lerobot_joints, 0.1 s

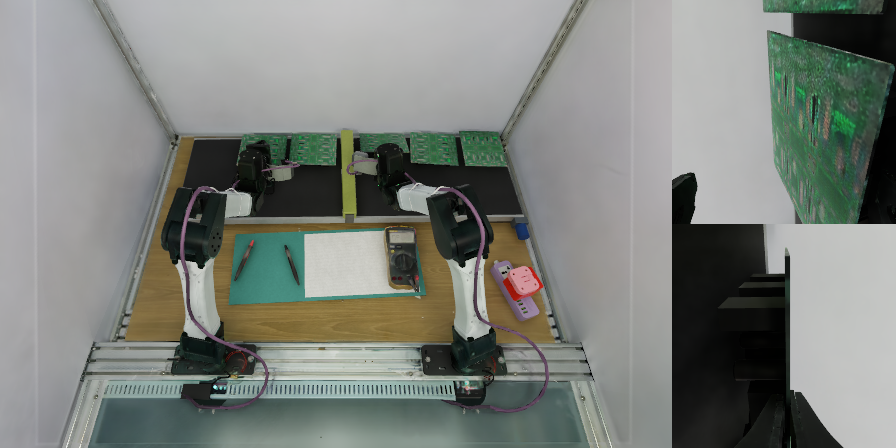R joints 22 128 81 25 20 -82, 587 -135 108, 93 0 -36, 36 0 93, 2. L joints -10 122 68 33 -9 87, 575 229 100, 94 -1 -35, -35 1 -94, 85. Camera -164 7 950, 51 0 -86, 0 -100 0
{"right_j1.pos": 21.5, "right_j2.pos": 127.8, "right_j3.pos": 81.0, "right_j4.pos": 24.7, "right_j5.pos": 20.0, "right_j6.pos": -82.2, "right_grip.pos": 3, "left_j1.pos": -10.2, "left_j2.pos": 121.9, "left_j3.pos": 68.3, "left_j4.pos": 32.9, "left_j5.pos": -9.5, "left_j6.pos": 87.3, "left_grip.pos": 96}

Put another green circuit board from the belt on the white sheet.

{"right_j1.pos": 21.7, "right_j2.pos": 128.3, "right_j3.pos": 80.4, "right_j4.pos": 26.7, "right_j5.pos": 18.8, "right_j6.pos": -82.9, "right_grip.pos": 0, "left_j1.pos": -10.2, "left_j2.pos": 121.4, "left_j3.pos": 68.2, "left_j4.pos": 32.4, "left_j5.pos": -9.3, "left_j6.pos": 87.5, "left_grip.pos": 97}
